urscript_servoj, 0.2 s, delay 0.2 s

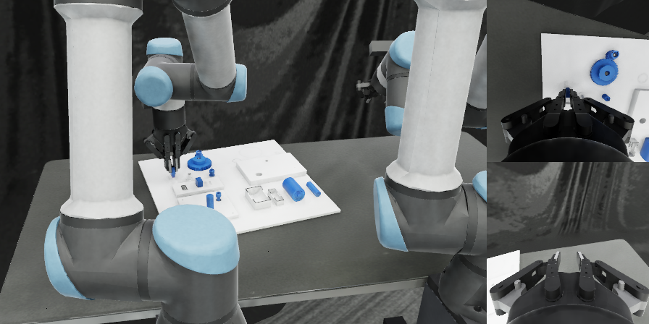R joints -199 -86 143 -197 -86 -4, 520 -266 190, 75 -18 -64, -22 -97 1, 34. L joints -195 -70 116 -135 -90 -26, 535 245 50, 0 0 -100, 19 -98 0, 9. Camera -603 313 661, 86 -19 -47, -21 -98 0
servoj([-3.4656, -1.5024, 2.4933, -3.4423, -1.4950, -0.0707]) # right
rq_move(153) # right
servoj([-3.4003, -1.2283, 2.0209, -2.3644, -1.5705, -0.4595]) # left
rq_move(229) # left

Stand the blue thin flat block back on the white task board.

servoj([-3.3820, -1.1976, 1.9891, -2.3628, -1.5707, -0.4552]) # left
rq_move(255) # left
